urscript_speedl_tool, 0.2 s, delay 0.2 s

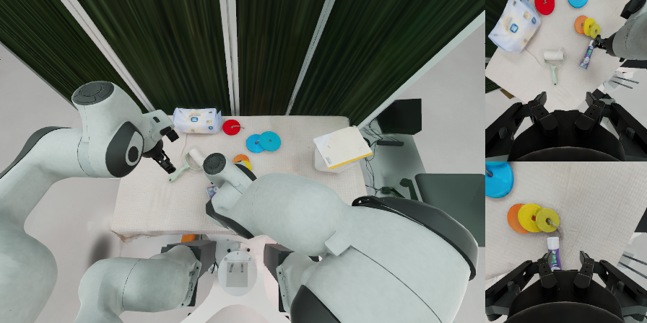R -46 812 194, 10 99 3, 36 -1 -93, 60. L -264 590 235, 1 100 -1, 65 -1 -76, 85. Camera 889, 0 93 36, 100 0 0

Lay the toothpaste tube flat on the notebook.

speedl(in_tool([-0.011, -0.014, 0.012, 0.01, -0.05, -0.04]), a=5) # right
rq_move(76) # right
speedl(in_tool([0.000, 0.000, 0.000, 0.00, 0.00, 0.00]), a=5) # left
rq_move(0) # left
